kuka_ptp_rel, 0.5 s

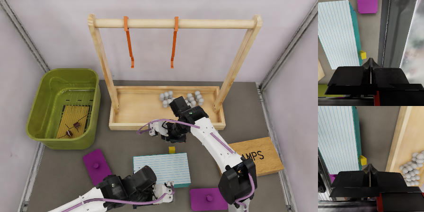R joints 29 118 109 -69 -24 -64, 365 -63 135, -5 46 -89, 100 8 -1, 0. L joints -60 78 62 -46 15 24, 131 30 148, 0 -52 -85, -100 -4 2, 0. Camera 4 -2 1050, 50 0 -86, 1 -100 1

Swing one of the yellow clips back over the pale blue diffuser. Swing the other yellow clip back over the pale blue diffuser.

R: PTP_REL {A1 -0.04, A2 0.05, A3 -0.04, A4 -0.06, A5 0.09, A6 0.11}
L: PTP_REL {A1 -1.82, A2 1.84, A3 0.93, A4 -0.39, A5 -1.12, A6 -1.28}
